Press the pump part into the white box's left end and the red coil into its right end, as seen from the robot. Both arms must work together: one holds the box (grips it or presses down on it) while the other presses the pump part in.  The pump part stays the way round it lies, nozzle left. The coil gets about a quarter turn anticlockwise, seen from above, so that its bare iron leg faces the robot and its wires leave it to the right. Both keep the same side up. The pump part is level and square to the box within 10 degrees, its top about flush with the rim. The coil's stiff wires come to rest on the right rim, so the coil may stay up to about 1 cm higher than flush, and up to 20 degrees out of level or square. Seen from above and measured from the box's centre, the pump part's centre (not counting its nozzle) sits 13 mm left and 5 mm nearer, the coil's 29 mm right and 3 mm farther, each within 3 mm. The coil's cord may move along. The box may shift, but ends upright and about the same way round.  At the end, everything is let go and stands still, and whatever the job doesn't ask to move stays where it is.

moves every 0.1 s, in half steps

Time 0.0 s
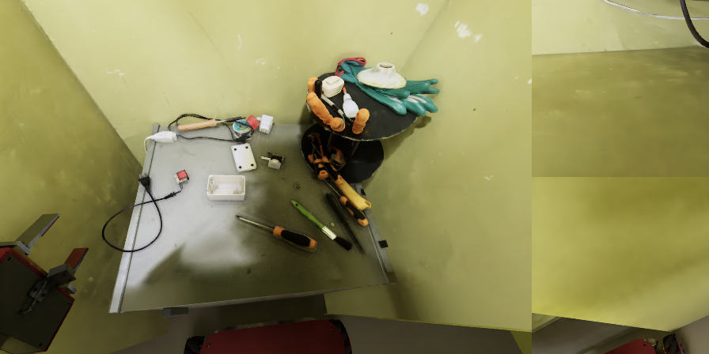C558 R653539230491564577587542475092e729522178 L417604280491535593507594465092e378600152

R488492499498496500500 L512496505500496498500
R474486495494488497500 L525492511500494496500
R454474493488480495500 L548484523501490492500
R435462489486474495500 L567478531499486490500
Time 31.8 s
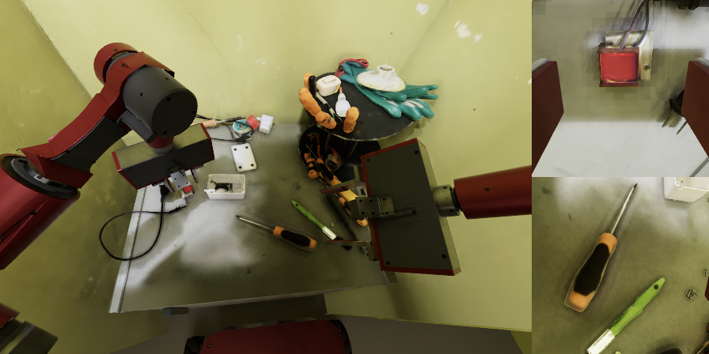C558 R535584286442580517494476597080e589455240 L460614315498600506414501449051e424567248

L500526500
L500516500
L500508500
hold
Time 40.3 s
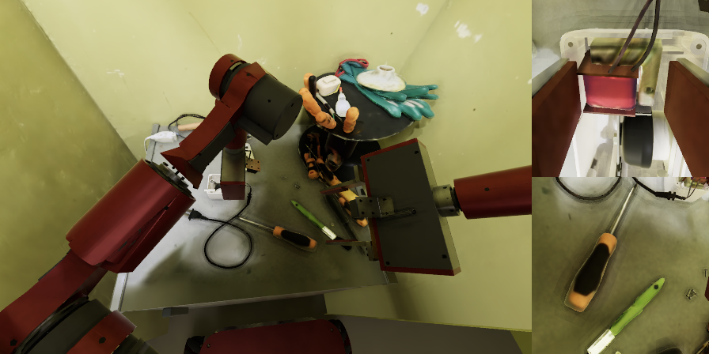C558 R535584286442580517494476597080e589455240 L491616319499600507506507400036e457565247

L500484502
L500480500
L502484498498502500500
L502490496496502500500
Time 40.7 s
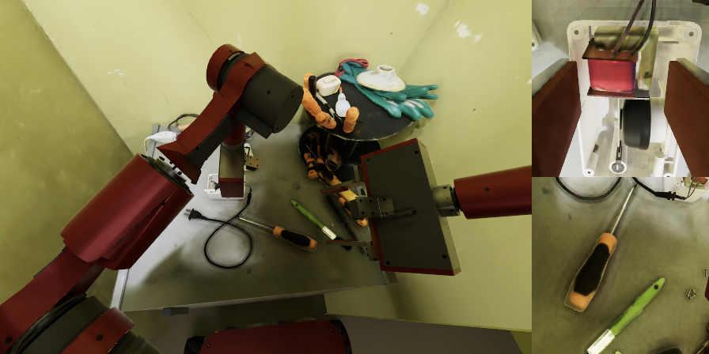C558 R535584286442580517494476597080e589455240 L490613319498600506506506400036e457563248

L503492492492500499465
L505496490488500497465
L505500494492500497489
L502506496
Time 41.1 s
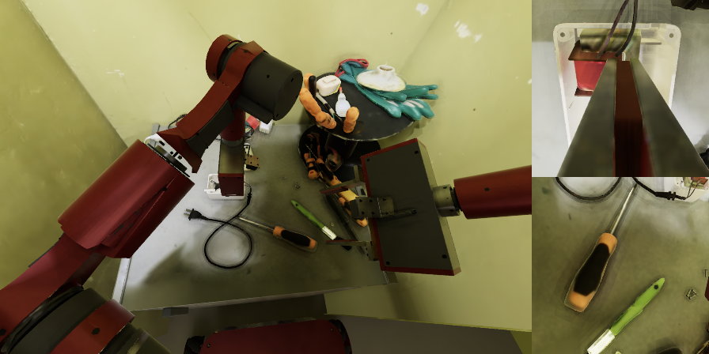C558 R535584286442580517494476597080e589455240 L491613317499600501506501400000e458560249

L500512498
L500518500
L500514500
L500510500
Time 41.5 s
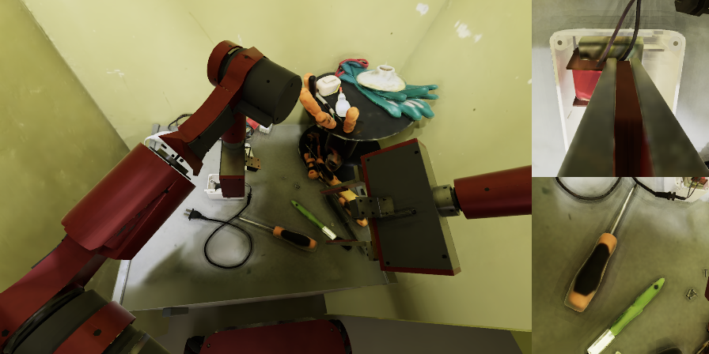C558 R535584286442580517494476597080e589455240 L491614317500600501506501400000e458561249

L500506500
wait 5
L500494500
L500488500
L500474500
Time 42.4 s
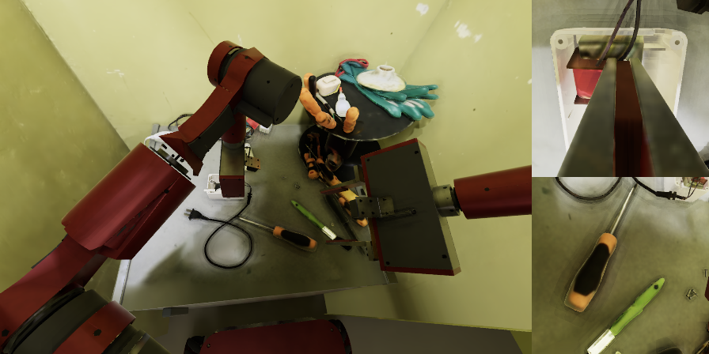C558 R535584286442580517494476597080e589455240 L491614317500600501506501400000e458560249

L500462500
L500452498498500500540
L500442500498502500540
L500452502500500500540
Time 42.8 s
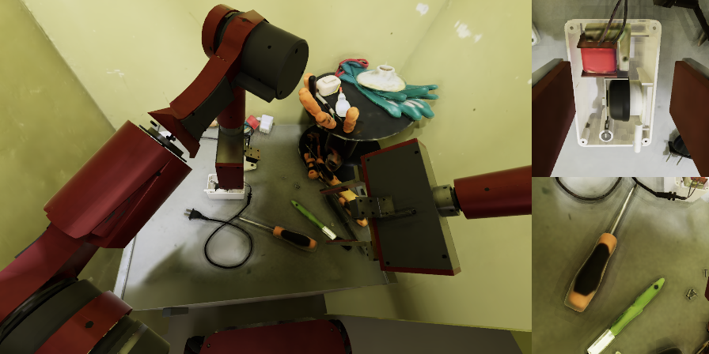C558 R534584286442580517494476597080e589455240 L491604317499600500505500400048e459556251

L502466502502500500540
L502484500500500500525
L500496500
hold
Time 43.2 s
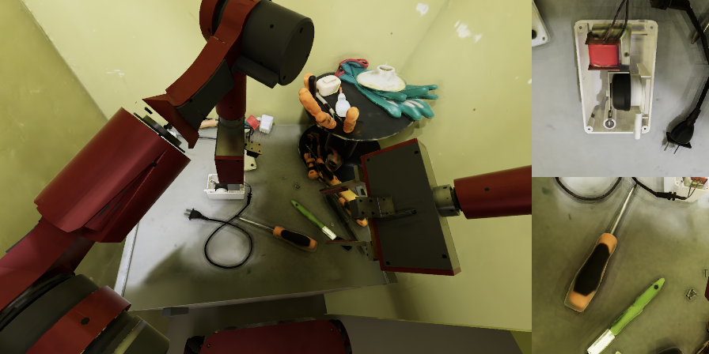C558 R534584286442580517494476597080e589455240 L491601317500600500505500400080e459554251

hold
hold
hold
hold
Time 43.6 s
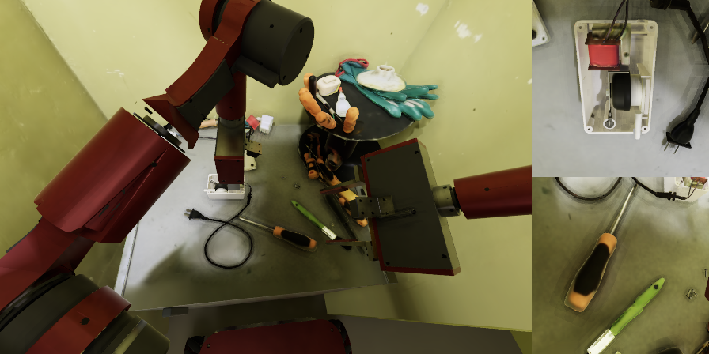C558 R534584286442580517494476597080e589455240 L491601317500600500505500400080e459554251

hold
hold
hold
hold
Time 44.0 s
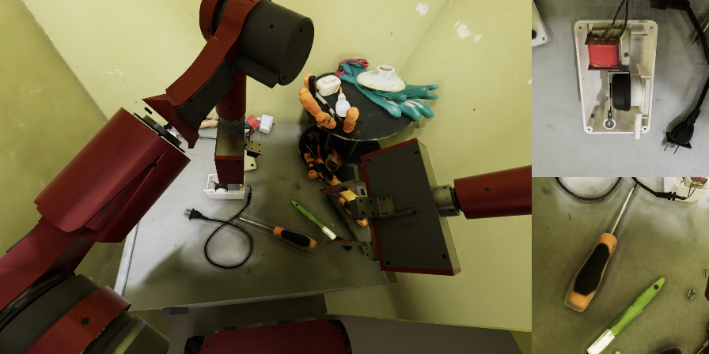C558 R534584286442580517494476597080e589455240 L491601317500600500505500400080e459554251

hold
hold
hold
hold
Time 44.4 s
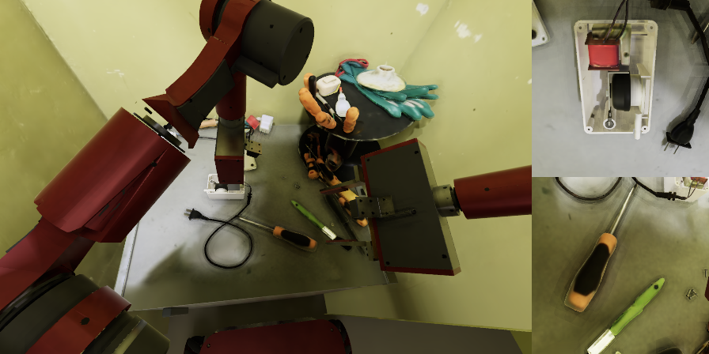C558 R534584286442580517494476597080e589455240 L491601317500600500505500400080e459554251

done
